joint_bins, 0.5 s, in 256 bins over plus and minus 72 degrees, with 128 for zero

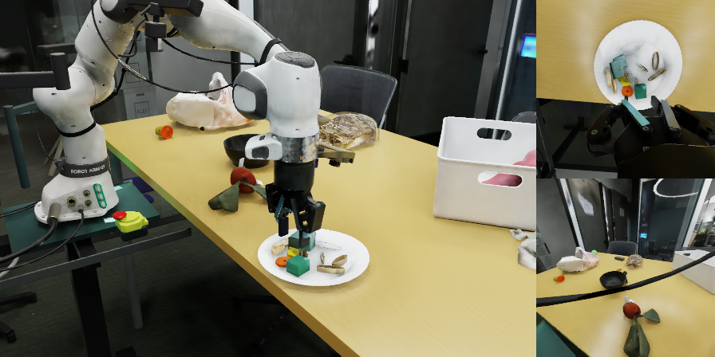R joints -46 37 -30 -89 21 121 90, 243 -657 76, 0 0 -100, 15 -99 0, 51. Camera -214 -1319 540, 48 79 -39, 85 -52 -1

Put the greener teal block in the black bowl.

128 128 128 128 128 128 128 156
